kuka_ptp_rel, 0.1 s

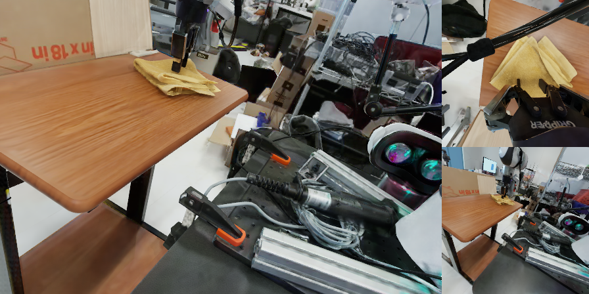R joints -12 38 -5 -104 5 142 -40, 619 -186 37, -1 0 -100, -35 94 0, 53. Camera 222 436 279, 28 -81 -52, -84 -47 28

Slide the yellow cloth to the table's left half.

PTP_REL {A1 0.96, A2 -0.36, A3 -0.10, A4 -0.73, A5 0.09, A6 0.37, A7 0.75}
GRIP(52.6)
